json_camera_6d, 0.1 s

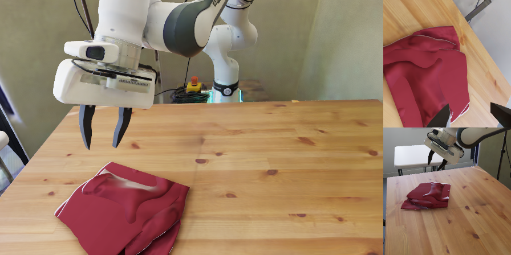R -185 31 524, -21 96 20, -65 1 -76, 59. Camera 488, -4 -82 -57
{"arm": {"position": [-0.185, 0.031, 0.524], "rotation": [0.726, 0.291, -0.623, -0.654, 0.012, -0.756], "gripper": 0.059}}

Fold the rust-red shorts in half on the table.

{"arm": {"position": [-0.186, 0.030, 0.524], "rotation": [0.722, 0.288, -0.629, -0.660, 0.013, -0.751], "gripper": 0.060}}
